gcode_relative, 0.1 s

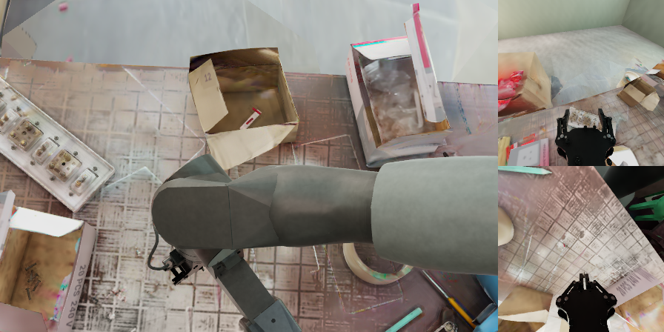R 313 54 52, 1 9 -100, -66 75 6, 4. L 471 333 212, 80 -23 -56, -26 -96 2, 70. Camera 149 -22 949, 31 3 -95, 9 -100 0

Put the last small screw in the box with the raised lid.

T1 G91 G1 X-2.9 Y12.5 Z3.1 A1.2 B0.4 C-2.8 S0.0
